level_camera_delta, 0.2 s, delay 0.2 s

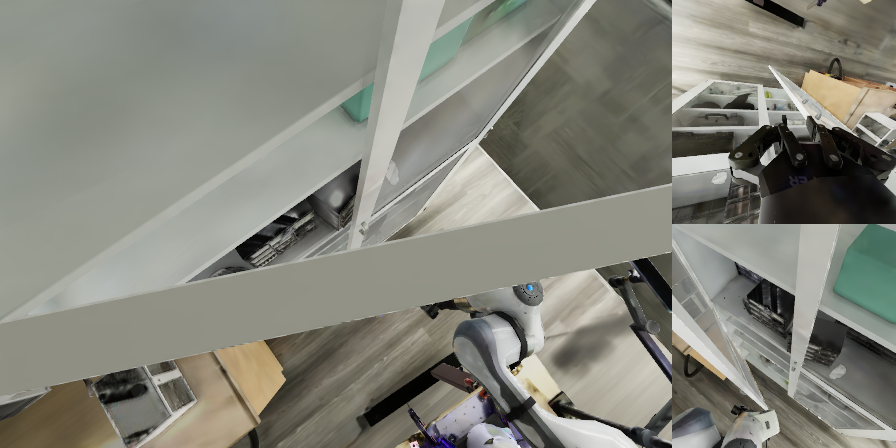R 248 1014 50, -31 95 -1, -68 -23 -69, 39. Camera 1124, 0 97 24, 100 0 0

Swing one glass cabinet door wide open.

R462493567483473529501
